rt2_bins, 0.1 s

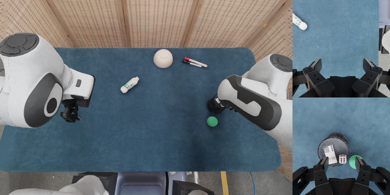R 465 -335 148, 0 0 -100, -91 -42 0, 54. L 322 261 296, -4 0 -100, -100 -1 4, 85. Camera 167 7 873, 35 4 -94, 12 -99 0

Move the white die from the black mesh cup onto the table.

0 128 128 127 128 128 128 120 128 128 128 128 128 128 0
